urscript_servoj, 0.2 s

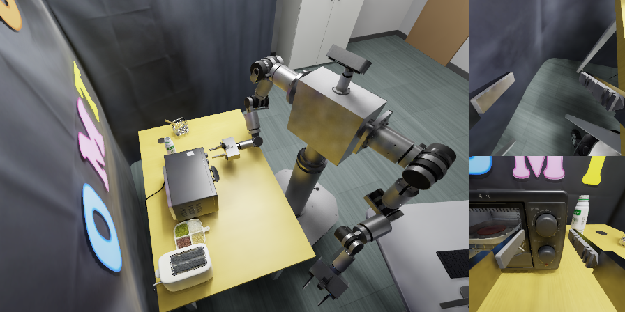R joints 97 -73 15 65 -74 -87 -50, 404 -425 146, 92 -38 -5, -38 -92 -1, 54. L joints -79 -90 105 -98 23 42 -24, 501 445 72, 74 3 -67, 2 -100 -3, 78. Torso joints 12. Base. Camera 877 364 1283, -39 -48 -79, -78 63 0
servoj([1.6885, -1.2703, 0.2587, 1.1323, -1.2968, -1.5213, -0.8774]) # right
rq_move(78) # right
servoj([-1.3723, -1.5731, 1.8367, -1.7150, 0.3986, 0.7377, -0.4268]) # left
rq_move(1) # left
set_torso([0.012])
set_base([0.000, 0.000, 0.0000])

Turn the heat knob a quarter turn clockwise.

servoj([1.7209, -1.2606, 0.2698, 1.1222, -1.2857, -1.4901, -0.8746]) # right
rq_move(79) # right
